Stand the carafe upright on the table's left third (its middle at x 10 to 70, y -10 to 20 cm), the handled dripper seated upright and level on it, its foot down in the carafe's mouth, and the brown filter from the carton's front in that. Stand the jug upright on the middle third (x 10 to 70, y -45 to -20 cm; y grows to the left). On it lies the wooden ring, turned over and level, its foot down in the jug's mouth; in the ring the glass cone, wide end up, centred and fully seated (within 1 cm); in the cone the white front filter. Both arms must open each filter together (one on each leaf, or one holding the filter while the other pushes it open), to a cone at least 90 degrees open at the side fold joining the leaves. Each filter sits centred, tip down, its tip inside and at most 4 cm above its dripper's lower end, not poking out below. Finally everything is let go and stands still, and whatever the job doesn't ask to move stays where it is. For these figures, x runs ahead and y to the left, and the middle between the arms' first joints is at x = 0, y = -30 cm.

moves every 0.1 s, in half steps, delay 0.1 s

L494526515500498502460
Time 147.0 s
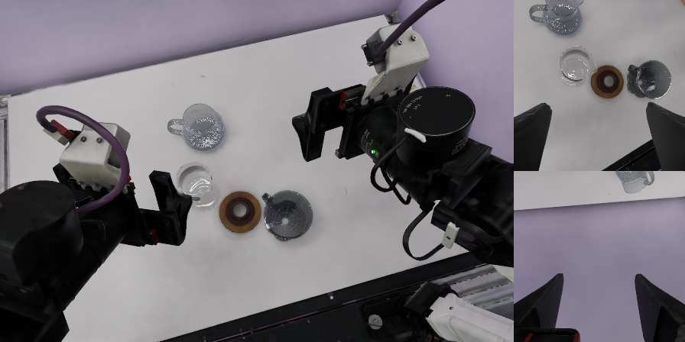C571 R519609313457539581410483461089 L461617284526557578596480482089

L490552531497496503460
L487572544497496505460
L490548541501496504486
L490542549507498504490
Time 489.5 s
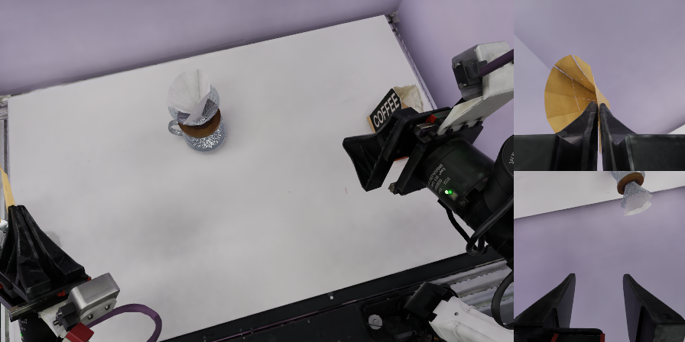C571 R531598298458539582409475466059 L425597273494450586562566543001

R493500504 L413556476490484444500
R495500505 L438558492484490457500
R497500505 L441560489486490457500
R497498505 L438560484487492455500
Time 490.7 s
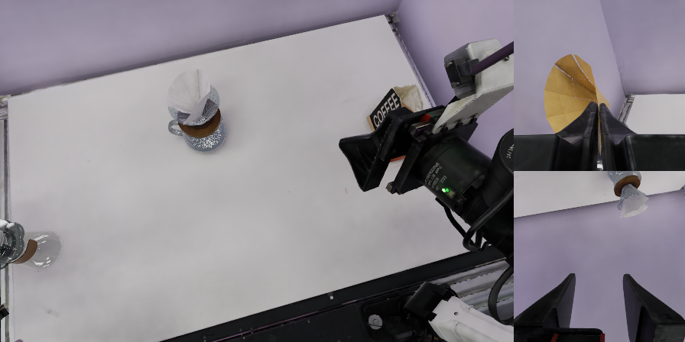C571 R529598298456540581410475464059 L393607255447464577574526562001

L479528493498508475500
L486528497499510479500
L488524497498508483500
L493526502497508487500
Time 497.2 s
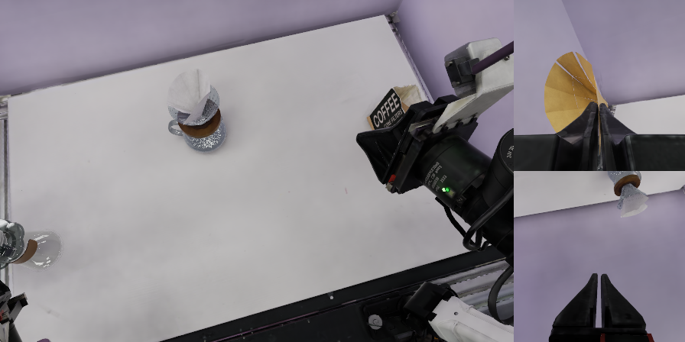C571 R529597298456539581410475464003 L405604263465462586580535548001

R474492497500506516500 L535488532498500531500
R471492501499508518500 L549486535497504534500
R470490503499512520500 L551482534500504539500
R474492504498512516500 L543486527500504531500
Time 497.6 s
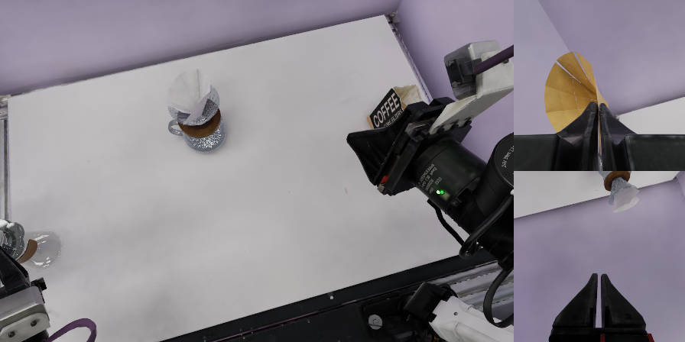C571 R526596298454536581413467465003 L412603268475458587575548545001

R470494503497512520500 L554490532499508535500
R466494506497514522500 L558490533498508539500
R474496506498512516500 L549490525500508533500
R467496506497512518500 L559494529499510537500
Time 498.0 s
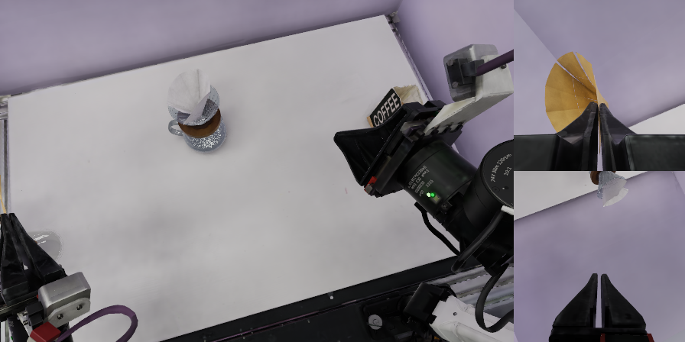C571 R521593297453532582416457468003 L421602273487456589569561540001

R467496506499514520500 L563490528500512539500
R460494504498516524500 L584490534499518545500
R456492503497516526500 L593494538497520551500
R457488508497518528500 L592490534499520551500
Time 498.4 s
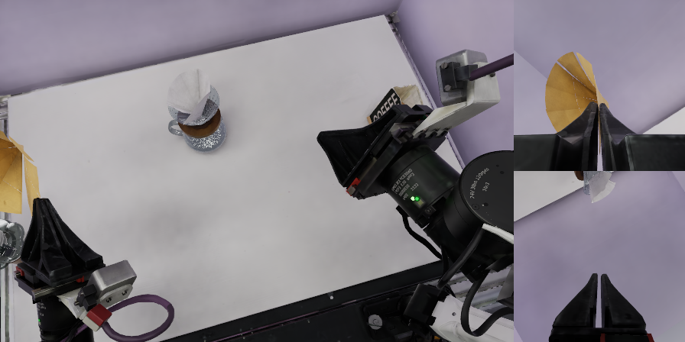C571 R515591296452527584420448471003 L431604279500458591559573534001

R457488508497518528500 L592480528503520552500
R457488506496518530500 L591470523506522551500
R455490505497518528500 L592464521508522550500
R449492506497518528500 L592468519508524550500
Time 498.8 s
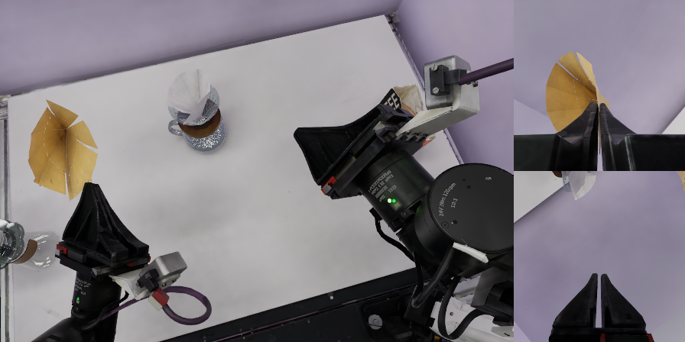C571 R508589296453521586427436476003 L444608284519466592542588524001

R440494507497518528500 L594476520506524551500
R440496507498516522500 L596484520502524550500
R444498508499514518500 L597492523499522551500
R454496509499512512500 L592496521498522549500
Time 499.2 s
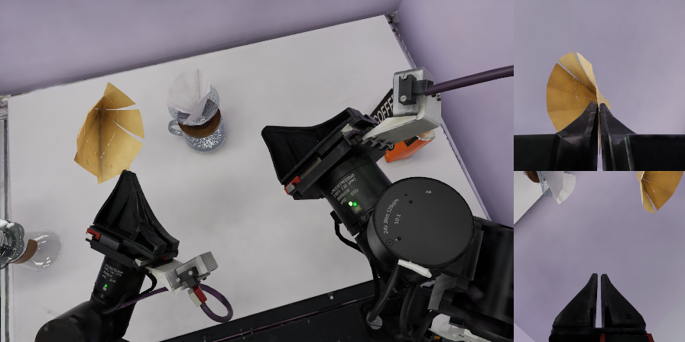C571 R499588296455517587434427481003 L458607287536471589523595521000

R463492509502510509500 L580498518499520545500
R469488507502508507500 L566498515498516539500
R483484504503506505500 L547494510499512527500
R487484503503506503500 L541494508499512520500
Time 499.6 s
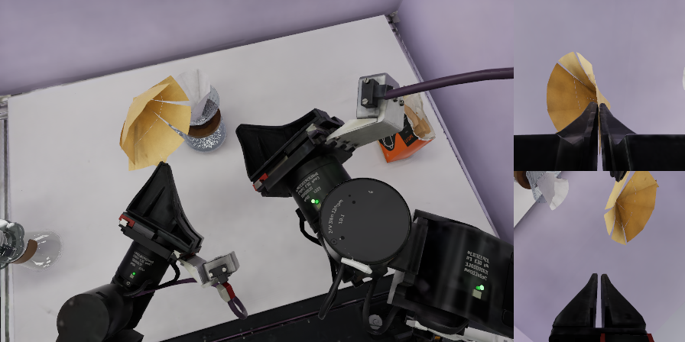C571 R492590297457517589436425483003 L469608290548482586504598519000

R487484501 L535492507499510518500
R485488500 L537488507500512516500
R485492500 L535486507500512515500
R487496501 L532486506501510513500
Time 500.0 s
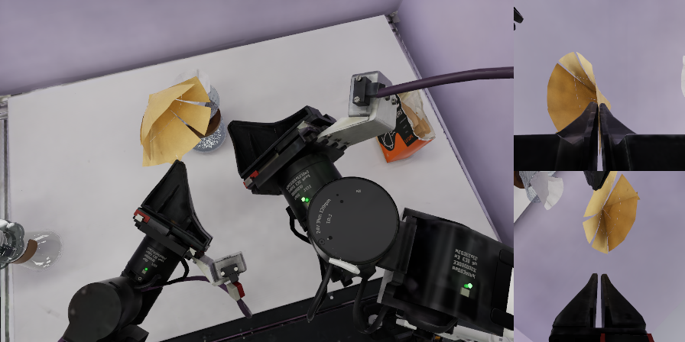C571 R490588297457516589437424483003 L473610291553487584496598518000

R490494499 L530488505499510512500
R488492497 L532486506499510510500
R488492497 L528486505499508510500
R492492498 L522484503500508506500
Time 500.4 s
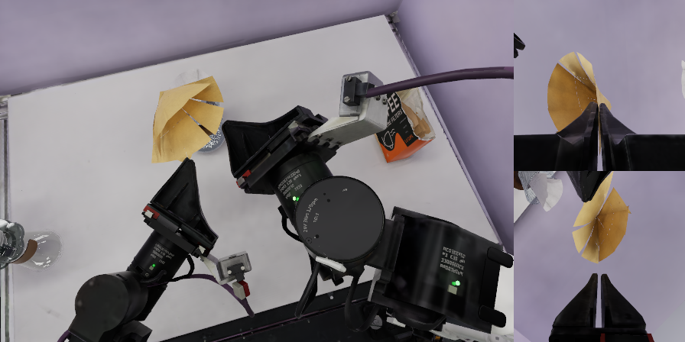C571 R488589298457516589437424483003 L476610292555491583490598517000

R496494499 L516484502501506504500
R499492498 L512482503
R500492498 L510480502
R500492498 L510480502
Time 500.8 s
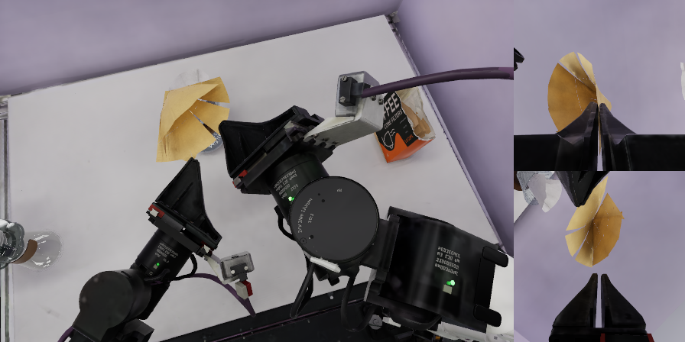C571 R487589298458515589437424483003 L477611292556493582487598517000

L510478502
L508482500
R500504500 L506492500
R500506500
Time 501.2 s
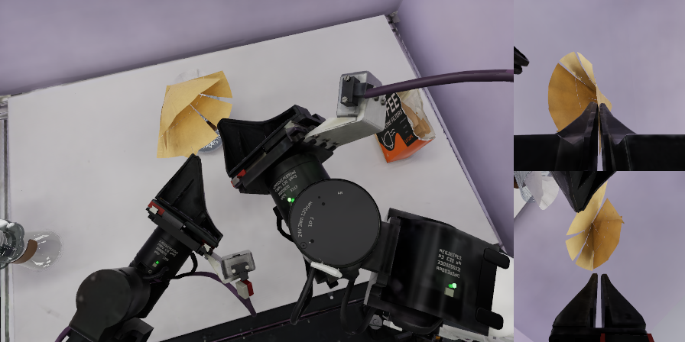C571 R487587297459514590438424483003 L478608292557491581488598519000

R500504500
hold
hold
R500504500
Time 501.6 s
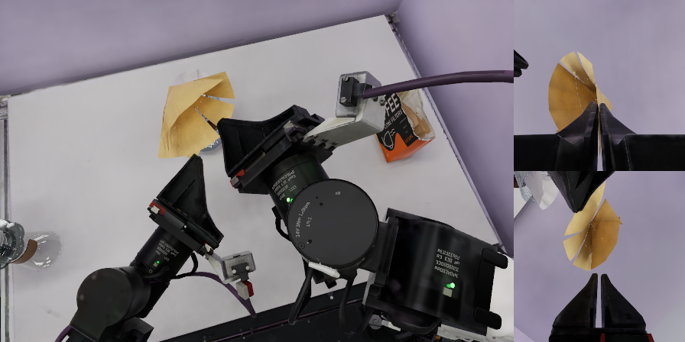C571 R487587298459514590437424484003 L478608292558492581488598518000

R500504500
R500504500
hold
hold
hold
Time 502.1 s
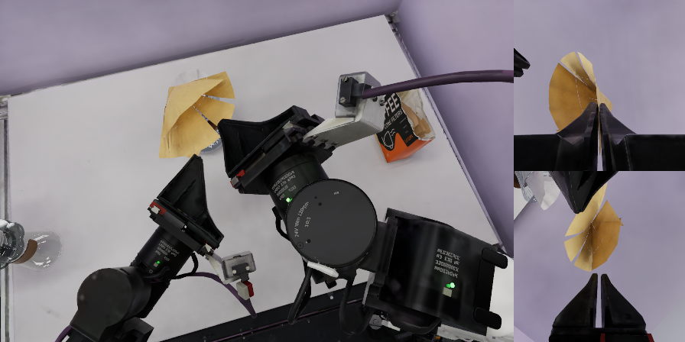C571 R487588297459515590437424484003 L478608292558492581488598518000

R489516512500498500508
R478530523500498500508
R469542533500498500507
R461550538
R467544533
